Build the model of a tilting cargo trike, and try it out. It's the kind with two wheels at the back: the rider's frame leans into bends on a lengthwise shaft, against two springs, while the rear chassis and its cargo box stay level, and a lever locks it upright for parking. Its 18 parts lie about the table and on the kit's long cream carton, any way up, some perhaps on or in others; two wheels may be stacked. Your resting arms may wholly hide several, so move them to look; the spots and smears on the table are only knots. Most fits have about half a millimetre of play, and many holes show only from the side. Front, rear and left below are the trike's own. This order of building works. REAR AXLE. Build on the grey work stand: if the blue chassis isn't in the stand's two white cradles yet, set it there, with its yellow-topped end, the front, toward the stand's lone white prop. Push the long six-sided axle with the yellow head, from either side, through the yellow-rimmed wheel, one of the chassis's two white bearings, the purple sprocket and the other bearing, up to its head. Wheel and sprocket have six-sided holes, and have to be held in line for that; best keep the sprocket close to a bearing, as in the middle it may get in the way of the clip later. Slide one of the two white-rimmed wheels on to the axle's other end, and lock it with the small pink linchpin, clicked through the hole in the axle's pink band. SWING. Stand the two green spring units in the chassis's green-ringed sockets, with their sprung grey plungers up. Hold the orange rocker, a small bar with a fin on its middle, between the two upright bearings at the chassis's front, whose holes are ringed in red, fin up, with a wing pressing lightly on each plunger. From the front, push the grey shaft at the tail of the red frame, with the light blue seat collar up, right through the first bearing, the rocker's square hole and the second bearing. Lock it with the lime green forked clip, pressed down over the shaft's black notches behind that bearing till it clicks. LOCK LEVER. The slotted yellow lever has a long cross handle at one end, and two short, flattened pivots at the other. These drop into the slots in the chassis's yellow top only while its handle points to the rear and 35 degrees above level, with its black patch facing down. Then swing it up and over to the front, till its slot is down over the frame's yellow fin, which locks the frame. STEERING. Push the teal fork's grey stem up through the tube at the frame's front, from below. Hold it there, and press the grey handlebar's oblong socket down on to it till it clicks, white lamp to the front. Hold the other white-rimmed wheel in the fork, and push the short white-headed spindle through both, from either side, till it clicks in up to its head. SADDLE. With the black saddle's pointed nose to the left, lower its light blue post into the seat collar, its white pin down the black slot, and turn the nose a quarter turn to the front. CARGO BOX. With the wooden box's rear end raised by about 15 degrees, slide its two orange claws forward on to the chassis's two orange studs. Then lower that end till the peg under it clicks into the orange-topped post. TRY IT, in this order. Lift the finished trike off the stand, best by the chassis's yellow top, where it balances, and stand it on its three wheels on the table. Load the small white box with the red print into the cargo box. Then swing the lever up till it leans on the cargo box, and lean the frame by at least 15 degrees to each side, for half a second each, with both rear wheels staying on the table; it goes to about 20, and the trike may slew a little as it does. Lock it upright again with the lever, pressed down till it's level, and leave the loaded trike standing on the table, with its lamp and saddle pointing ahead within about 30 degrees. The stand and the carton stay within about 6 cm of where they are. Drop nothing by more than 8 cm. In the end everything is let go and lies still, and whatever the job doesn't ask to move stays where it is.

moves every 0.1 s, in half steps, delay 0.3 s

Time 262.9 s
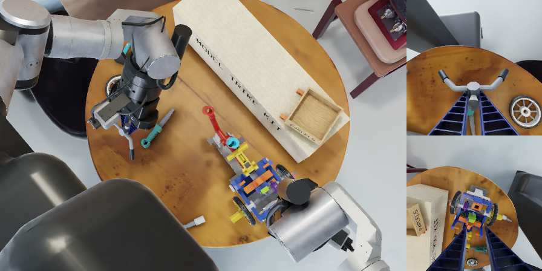C581 R534763256504600509450510414032e563661198 L453794297468581450429515569018e423696316

R466478531508478497500 L541458491486480501490
R466476531508476497500 L544458492487480502490
R460472537508472497500 L550452487484476502490
R467478532506478498500 L541464491487482500490
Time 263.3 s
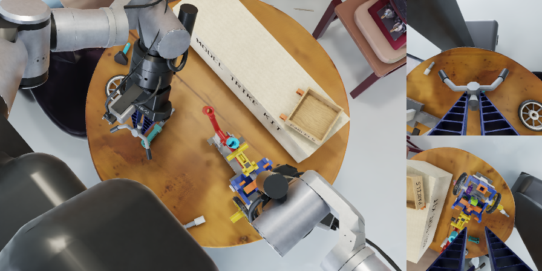C581 R526759261504599514464514408032e562660202 L461784295476575438419520556018e426695317

R466478531506478498500e491506524 L540468490486480501490
R458472537508470497500e487506530 L552460486481474502490
R466478528506480498500 L538474494488482501490
R469478528506480498500 L538476491488482501490
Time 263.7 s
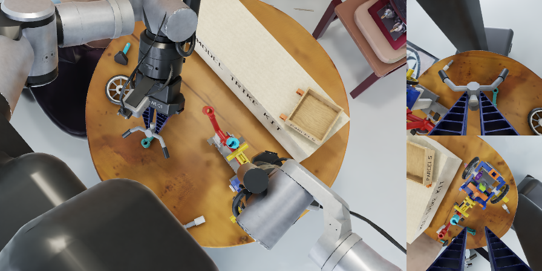C581 R519755267503598518482518403032e561659208 L470776292485567427412524540018e429695317

R458472537508472497500 L551468484481474502490
R467478530506480498500 L538476491487482500490e515492504
R470480530506480498500 L535480494488482501490e515492504
R459476539508472497500 L546474491484476505490
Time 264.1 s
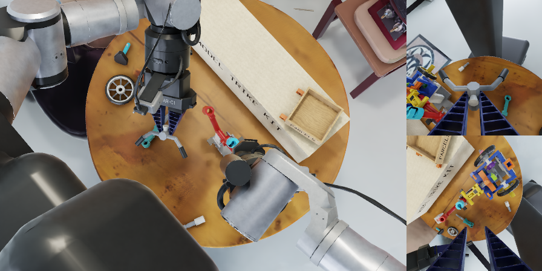C581 R512751272500598522498522403032e559659212 L477771290495560420407526525018e431695317

R468480531506482498500 L537480492488482501490
R476498528506486498500e484514519 L532482493488484501490
R474510529505484496500e483522520 L538480491486482501490
R472512529504486499500 L538480491487482500490
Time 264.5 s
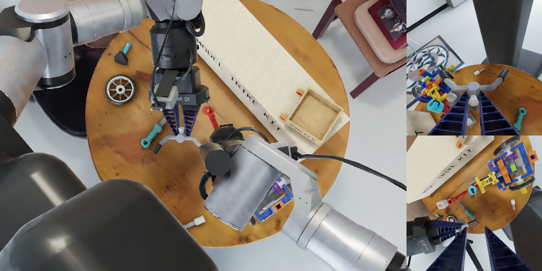C581 R503746279497596527516527405032e555659219 L487766287507550414404526507018e435694316

R489504518502492499500 L522486496493490500490
R499502508 L516490495493492500490
R501500504 L521488494493490500490
R502498503 L522488496493490500490
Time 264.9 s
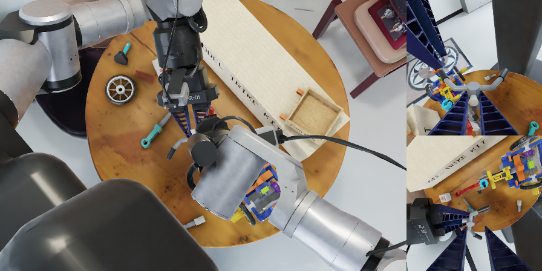C581 R499748283496596528525529408032e553661222 L493763286516544411403525495018e436695315

L516490495494492499490
L514490495496494501490e496496505
L512492496497494500490
L508496501498496501490
